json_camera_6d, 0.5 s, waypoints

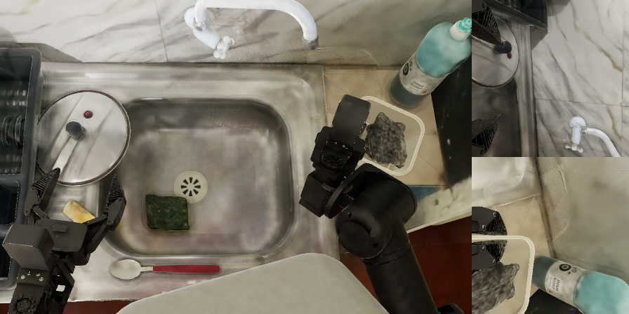R 235 -79 875, 39 -49 78, 90 37 -22, 4. L -252 20 744, 9 -80 59, 99 12 1, 92. Camera 992, 4 -31 -95
{"right": {"position": [0.235, -0.079, 0.875], "rotation": [0.174, -0.791, -0.586, 0.904, 0.365, -0.224], "gripper": 0.004}, "left": {"position": [-0.252, 0.020, 0.744], "rotation": [0.078, -0.584, -0.808, 0.993, 0.122, 0.008], "gripper": 0.092}}

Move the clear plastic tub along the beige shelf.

{"right": {"position": [0.234, -0.075, 0.883], "rotation": [0.180, -0.790, -0.585, 0.900, 0.372, -0.226], "gripper": 0.000}, "left": {"position": [-0.252, 0.020, 0.744], "rotation": [0.078, -0.584, -0.808, 0.993, 0.122, 0.008], "gripper": 0.092}}
